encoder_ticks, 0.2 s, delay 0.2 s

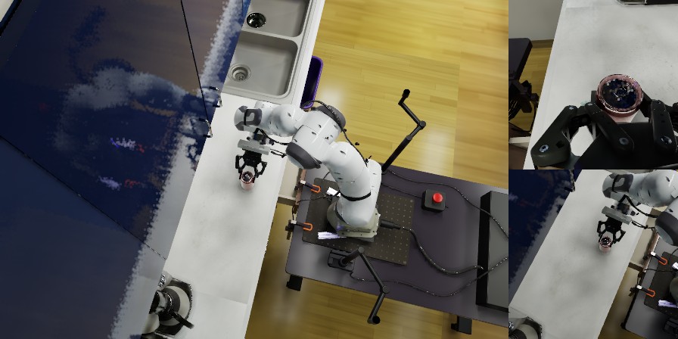R joints -5 29 -25 -126 60 101 18, 443 -46 82, 3 83 -56, 100 -4 0, 58. Camera 271 525 1711, 9 -36 -93, -97 -24 0
1995,2375,1763,610,2729,3199,2251,58

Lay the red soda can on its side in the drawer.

1969,2294,1716,633,2561,3108,2208,17
